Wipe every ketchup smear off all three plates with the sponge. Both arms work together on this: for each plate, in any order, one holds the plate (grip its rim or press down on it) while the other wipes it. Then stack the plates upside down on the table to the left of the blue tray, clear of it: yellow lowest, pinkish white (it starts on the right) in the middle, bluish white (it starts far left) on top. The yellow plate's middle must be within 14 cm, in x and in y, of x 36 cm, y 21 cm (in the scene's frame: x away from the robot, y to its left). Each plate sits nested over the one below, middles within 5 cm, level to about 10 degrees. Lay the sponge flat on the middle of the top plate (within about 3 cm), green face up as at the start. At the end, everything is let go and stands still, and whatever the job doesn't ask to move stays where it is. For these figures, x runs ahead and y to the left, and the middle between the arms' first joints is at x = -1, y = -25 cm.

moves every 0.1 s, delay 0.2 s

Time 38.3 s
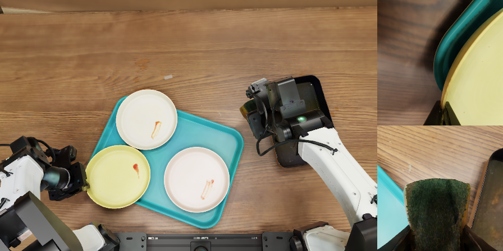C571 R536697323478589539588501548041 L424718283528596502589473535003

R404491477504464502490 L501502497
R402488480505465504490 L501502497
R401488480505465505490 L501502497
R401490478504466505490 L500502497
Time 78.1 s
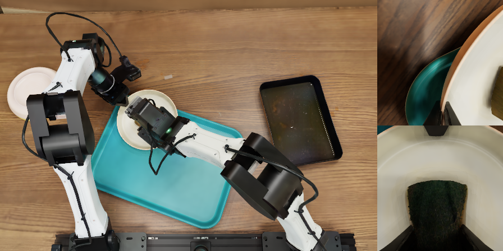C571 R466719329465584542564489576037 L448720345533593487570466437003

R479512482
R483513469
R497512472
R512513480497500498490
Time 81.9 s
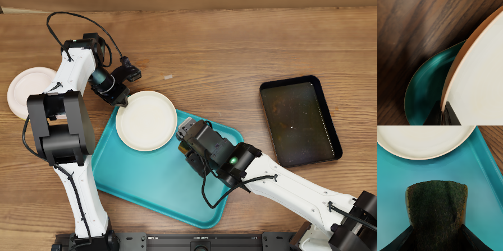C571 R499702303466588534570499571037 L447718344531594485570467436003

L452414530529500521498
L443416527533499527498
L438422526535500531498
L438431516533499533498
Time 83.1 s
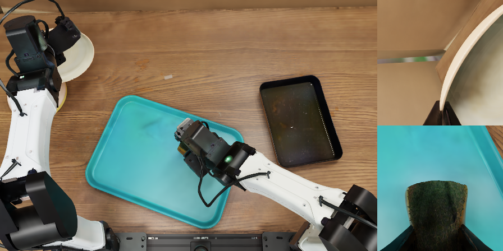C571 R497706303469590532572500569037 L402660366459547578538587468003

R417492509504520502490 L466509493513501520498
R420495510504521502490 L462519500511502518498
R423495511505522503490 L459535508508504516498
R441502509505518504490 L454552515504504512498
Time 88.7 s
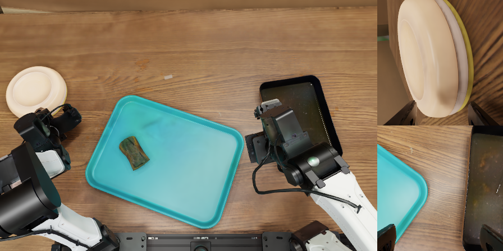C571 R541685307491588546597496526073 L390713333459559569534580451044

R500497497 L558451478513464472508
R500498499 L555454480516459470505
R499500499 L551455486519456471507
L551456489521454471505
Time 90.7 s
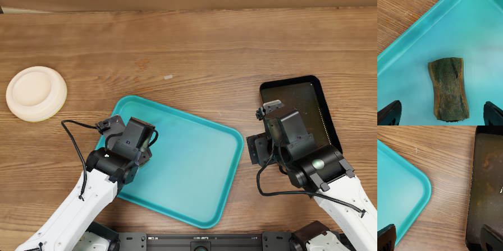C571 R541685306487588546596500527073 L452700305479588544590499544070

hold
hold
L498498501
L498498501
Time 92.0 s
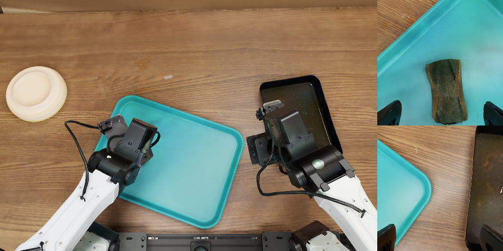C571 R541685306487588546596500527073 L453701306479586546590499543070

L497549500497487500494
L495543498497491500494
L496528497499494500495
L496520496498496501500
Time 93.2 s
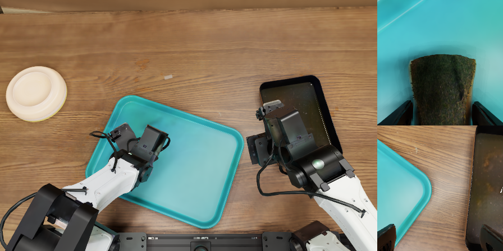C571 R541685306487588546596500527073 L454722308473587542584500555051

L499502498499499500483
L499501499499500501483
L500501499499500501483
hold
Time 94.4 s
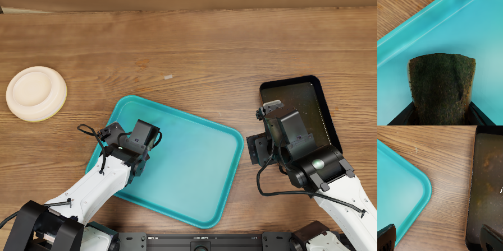C571 R541685306487588546596500527073 L446713307468588535581506559041

L435471552502511499490
L432477556502513499490
L432480557502514499490
L431478559503514499490
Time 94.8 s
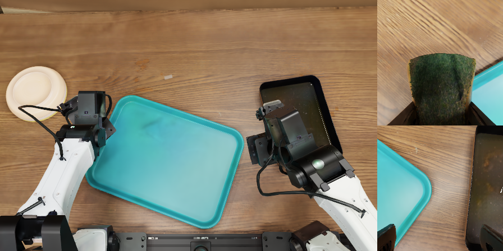C571 R541685306487588546596500527073 L424703321469588536578502563040

L429476560504514500490
L428474560505513500490
L427475559504512500490
L436482554505511500490
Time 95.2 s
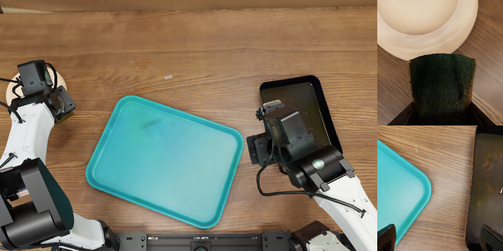C571 R541685306487588546596500527073 L399700338472589536580501559040

L443489548506510501490
L465505533505509500490
L480518523505507500490
L493517516505506500490
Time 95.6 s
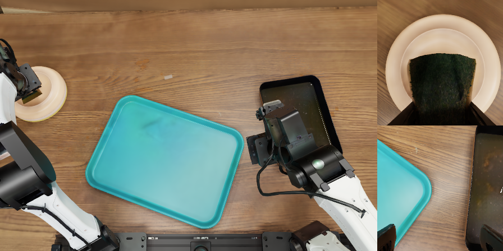C571 R541685306487588546596500527073 L377700352474589537583501556040

L498512511504505500490
L500507505503504499490
L501506503502503499490
L501505503502503499490
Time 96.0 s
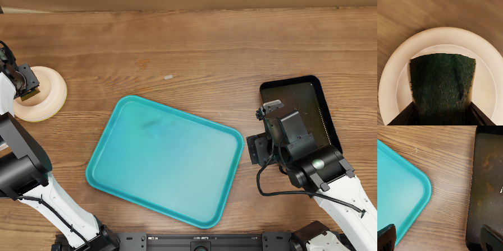C571 R541685306487588546596500527073 L374705356474588540585501553040

L500503504502503499490
L500502504502503499490
L500501504502503499490
L500500504502503499490
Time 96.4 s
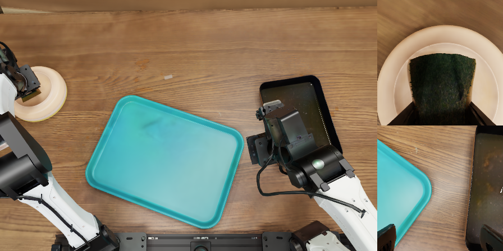C571 R541685306487588546596500527073 L374707356474588540585501553040

L500500504502503499490
L500500503502502499490
L499499502
hold
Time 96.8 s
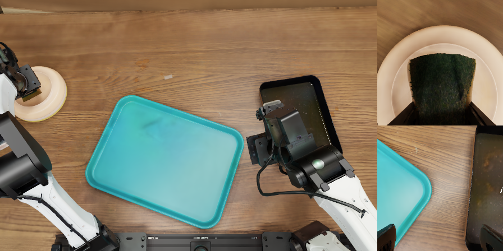C571 R541685306487588546596500527073 L374707357475588541586500551040

hold
L499506501
L499512502
L500517499
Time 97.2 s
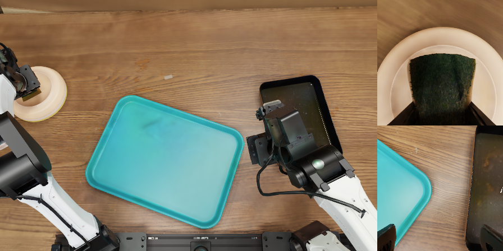C571 R541685306487588546596500527073 L374707357476587543586499551040

L502520496
L505515491
L507510488
L506504489
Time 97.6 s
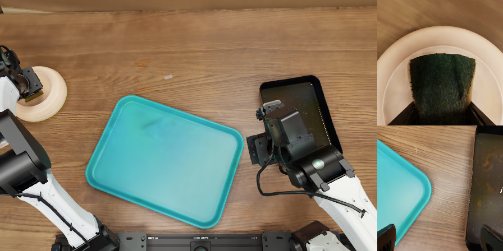C571 R541685306487588546596500527073 L374711358476587543586499550040

L505496491
L505495492499500500531
L504494493499500500531
L503494493499499500520
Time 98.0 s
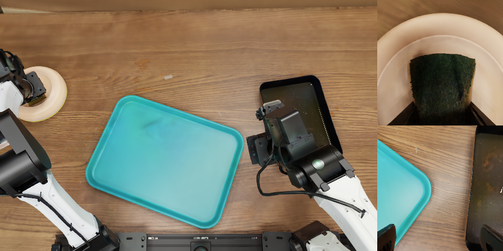C571 R541685306487588546596500527073 L375715356476587543586499550045

L503494493
L503494493
L502494495
L501485498
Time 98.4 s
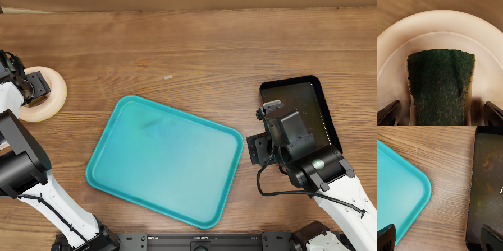C571 R541685306487588546596500527073 L375715355477587543587499550070

L500475500
L501456498504500502500
L501437499508500505500
L508431487515500509500
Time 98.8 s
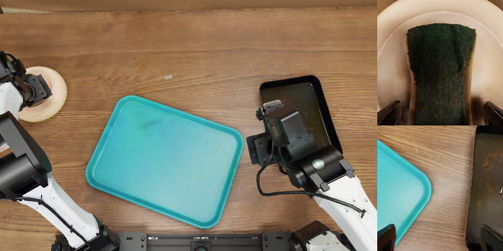C571 R541685306487588546596500527073 L378714351479590538587499550070

L517439472519499511500
L528459454519499511500
L533473447519499512500
L534479445518500511500
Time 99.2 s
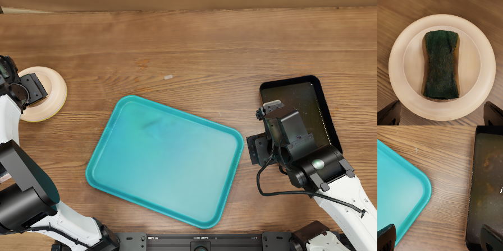C571 R541685306487588546596500527073 L382695344471581551587499550070

L532479448518500511500
L523481462515500509500
L516485474511500507500
L507491489506500504500
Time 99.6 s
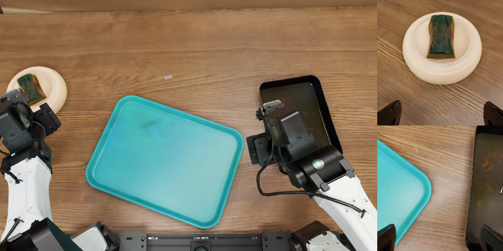C571 R541685306487588546596500527073 L394688324462564567586499550070

L502495498503500502500
L498495503
L498496504
L498496504
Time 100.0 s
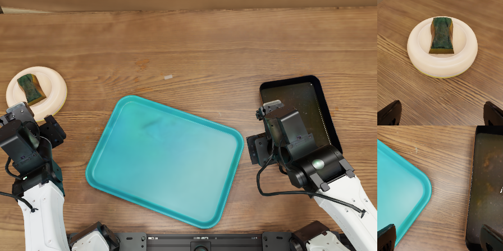C571 R541685306487588546596500527073 L397686318460559570586499550070

L498496504
L498497503
L499498502
L499498502
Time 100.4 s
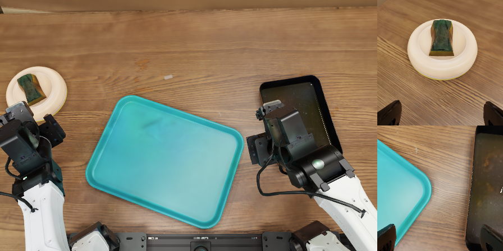C571 R541685306487588546596500527073 L397685319459557571586499550070

L499499502
L499499502
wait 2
L499498501
L500498501
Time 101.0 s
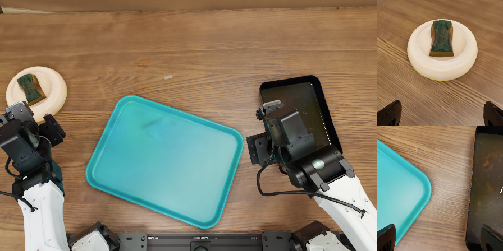C571 R541685306487588546596500527073 L397686319459557571586499550070

L500498501
L499498501
L500497501
L500497501
L500498501
L500498501
L500498501
L500498501
L500498501
L500498501
L499498501
hold
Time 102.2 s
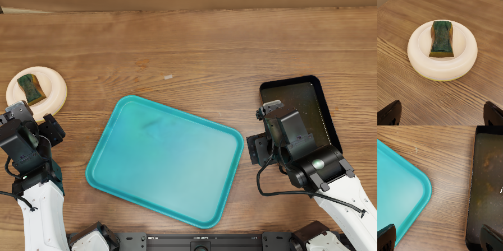C571 R541685306487588546596500527073 L397685319459557571586499550070

done
